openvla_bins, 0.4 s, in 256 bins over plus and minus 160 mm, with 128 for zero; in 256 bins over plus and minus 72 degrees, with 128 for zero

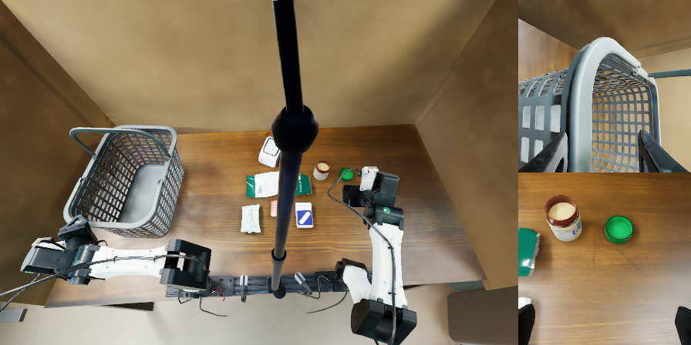R 356 64 863, 9 -21 97, 100 0 -9, 102. L -542 159 737, -49 -45 75, 1 -86 -51, 45. Camera 993, -2 -53 -85

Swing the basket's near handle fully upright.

128 128 128 128 128 128 255 128 118 120 128 128 128 111
